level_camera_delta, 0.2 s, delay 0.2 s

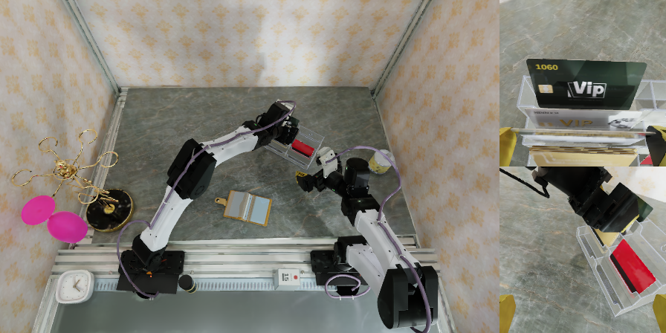R 214 815 471, -54 40 74, 80 -4 60, 92. L 140 860 663, 41 64 65, 86 -2 -52, 84. Camera 960, 2 87 49, 100 -2 0

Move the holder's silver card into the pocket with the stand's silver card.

R500500500500500500501 L500500500500500500508
